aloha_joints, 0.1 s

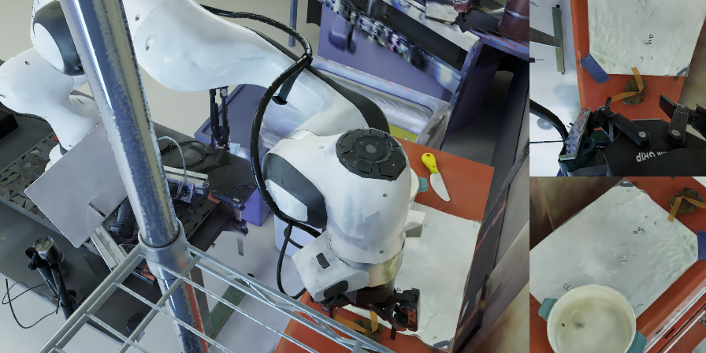R joints -6 39 -5 -70 5 117 68, 768 -119 48, 14 1 -99, 97 18 14, 83. Camera 807 -454 696, -37 58 -73, 84 54 0
[-0.102, 0.688, -0.090, -1.221, 0.082, 2.039, 1.192, 0.98]

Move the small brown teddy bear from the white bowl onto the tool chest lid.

[-0.101, 0.641, -0.094, -1.188, 0.077, 1.960, 1.195, 1.00]
